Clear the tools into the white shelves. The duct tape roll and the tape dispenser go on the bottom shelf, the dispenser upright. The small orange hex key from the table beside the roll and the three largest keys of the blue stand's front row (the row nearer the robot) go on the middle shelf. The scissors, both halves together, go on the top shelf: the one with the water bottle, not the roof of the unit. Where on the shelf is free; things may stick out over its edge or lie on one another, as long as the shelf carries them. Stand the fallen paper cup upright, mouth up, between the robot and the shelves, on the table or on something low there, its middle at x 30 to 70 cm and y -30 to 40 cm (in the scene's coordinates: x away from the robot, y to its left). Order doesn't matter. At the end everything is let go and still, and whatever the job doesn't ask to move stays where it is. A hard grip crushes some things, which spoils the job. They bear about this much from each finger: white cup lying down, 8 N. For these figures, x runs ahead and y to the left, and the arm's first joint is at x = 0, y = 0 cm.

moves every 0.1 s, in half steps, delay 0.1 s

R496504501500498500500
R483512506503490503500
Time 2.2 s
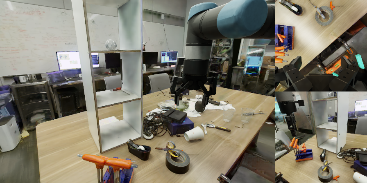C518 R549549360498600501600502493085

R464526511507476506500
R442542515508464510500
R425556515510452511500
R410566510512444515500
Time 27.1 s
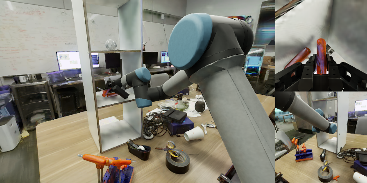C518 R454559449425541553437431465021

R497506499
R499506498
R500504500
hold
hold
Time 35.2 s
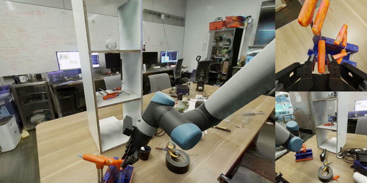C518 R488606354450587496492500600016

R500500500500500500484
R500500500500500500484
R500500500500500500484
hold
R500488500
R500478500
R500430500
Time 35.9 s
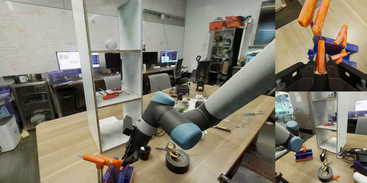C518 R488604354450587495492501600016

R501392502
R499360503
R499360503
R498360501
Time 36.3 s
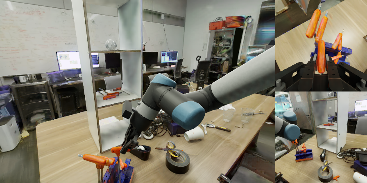C518 R488584354450587495492501600016

R500360500
R493368522511494500490
R488374543519490499490
R480390573531482497490
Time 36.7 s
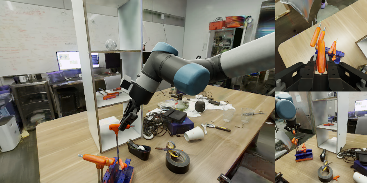C518 R487560358451587498489496599016

R478398587535478498490
R474406597540474498490
R474408597538474499490
R474408599539474496490
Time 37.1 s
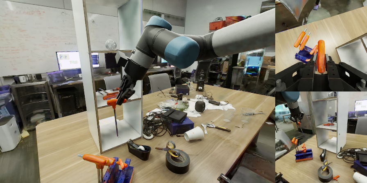C518 R483543374451587511475474593016

R475408601539476496490
R474408599539476496490
R474410599537476497490
R485442563525484497490
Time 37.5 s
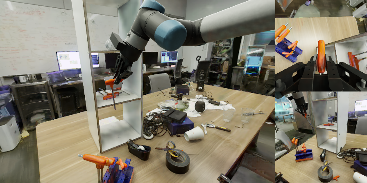C518 R478526391450583524460454579016

R494474530511494500490
hold
hold
hold
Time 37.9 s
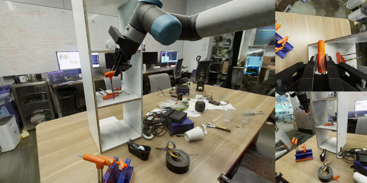C518 R477523395450582526458450576016

hold
R498502505502498499490
R490508519509494501490
R476516539515486501490
R464526558524480502490
R452536573530474502490
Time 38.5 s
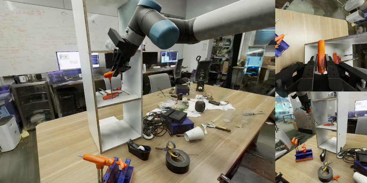C518 R474525401447580529453444568016

R447546583537470503490
R443554589544466503490
R443562589548466502490
R444568586553466500490
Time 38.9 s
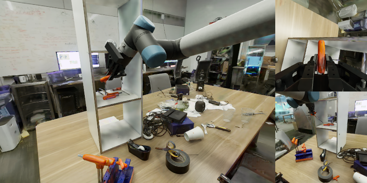C518 R464534416439569538444428541016

R449572581554466497490
R456574572554466495490
R463574561554470495490
R467572550552472496490
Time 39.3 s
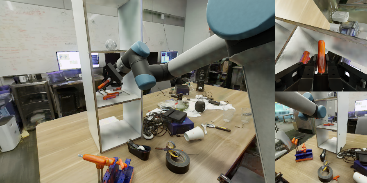C518 R455546430431556546437422502016

R474568539549476495490
R479562529542480493490
R486550520537484495490
R490540514526488497490
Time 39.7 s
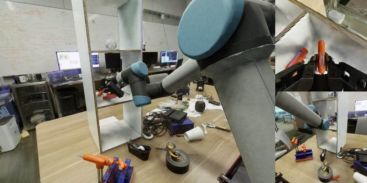C518 R451557436427544552437428472016

R494526507516492498490
R497516503506498498490
R498506501
R500506500
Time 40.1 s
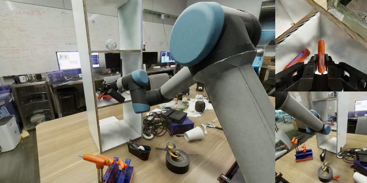C518 R451560437426541553437431465016

hold
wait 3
R499512498
R499530498
R499538498
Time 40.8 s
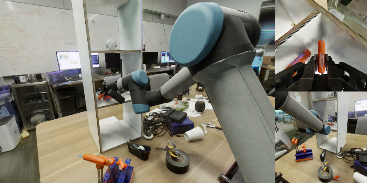C518 R451562437426541552437431465016

R499526498
R499510498
hold
hold
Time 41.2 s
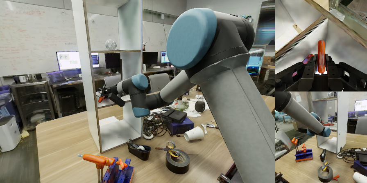C518 R451565437426541552437431465016

hold
R500500500500500500522
R500500500500500500522
R500500500500500500522
R500500500500500500513
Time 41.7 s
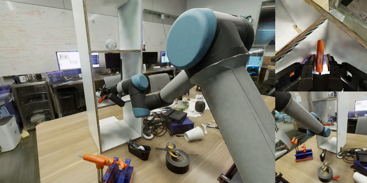C518 R451565437425541552437431465036

hold
hold
R510498492
R520498486
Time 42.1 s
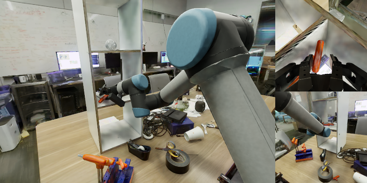C518 R451565436426541552437431465038

R524496485
R525492487
R526488484
R525486487
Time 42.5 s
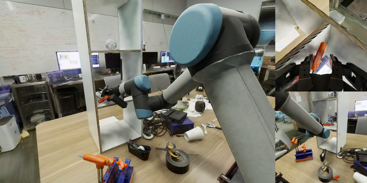C518 R455566433426542552437431466038

R537464472503500501513
R550446456503500501513
R563430439503500501511
R563430441
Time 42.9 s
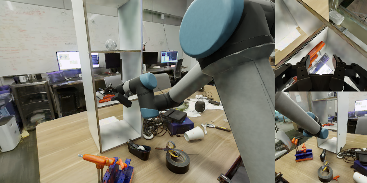C518 R462560426425542552437431465050

R542452463
R520474486
R503492501
R503492501
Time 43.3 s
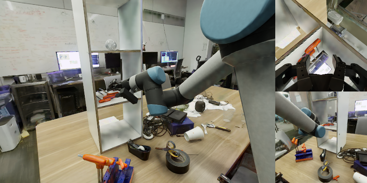C518 R467554421425541552437431465050

R503494501
R503496501
hold
hold
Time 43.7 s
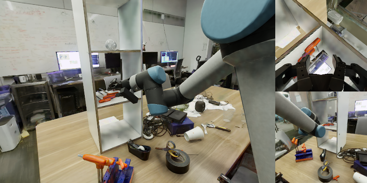C518 R468554421425541552437431465050

hold
R501500502498500501500
R504506505494504500500
R510514509485508501500
R516524513477514502500
R521532518472518504500
R529538521466524506500
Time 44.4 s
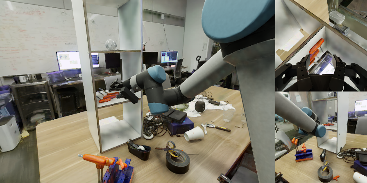C518 R470558423428547552436426478050

R537546525462528506500
R541554525455534506500
R547562523451538505500
R552564521449542506500
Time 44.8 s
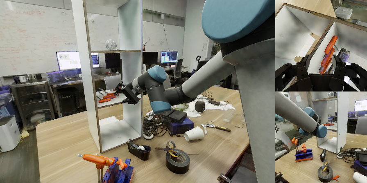C518 R477567427437558551438423511050

R558568519447546507500
R563572515446552505500
R570574511444556504500
R574576505444558504500
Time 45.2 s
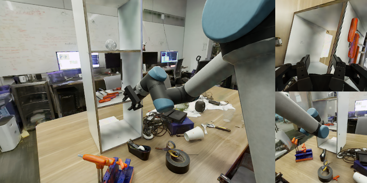C518 R488580430450573547450432554050

R577574500446562503500
R579572495447564500500
R583570487450566497500
R585566482452566496500
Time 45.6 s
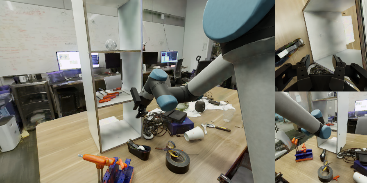C518 R502593429466587535479456588050

R584562478456568495500
R583558472457568492500
R582554468460568489500
R580548462462566488500
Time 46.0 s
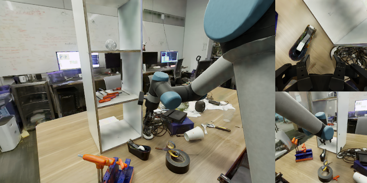C518 R517604424482596521518482597050

R577542461465564487500
R575536460469560486500
R570532459472556482500
R564526460475552484500
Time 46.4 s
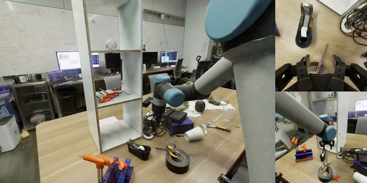C518 R531611417496600505553498585050

R558522462477548485500
R553516464482542485500
R546514468484536485500
R538510471486530486500
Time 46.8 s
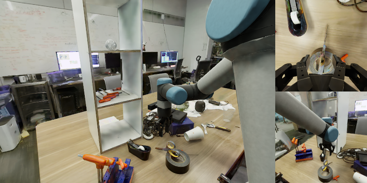C518 R540614411505600492574501567050

R530508478490524489500
R524506483493518492500
R513504489496510495500
R506502493499506496500
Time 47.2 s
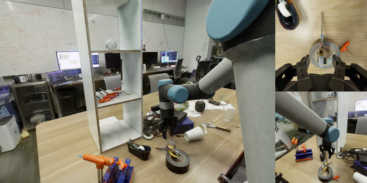C518 R545615408509599486582501558050

R503502497
hold
hold
hold
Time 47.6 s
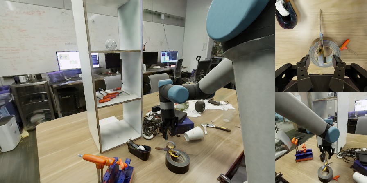C518 R545615407510598486582500557050

hold
R501526497
R505582492500498500500
R512630481
R513622476
R509568484
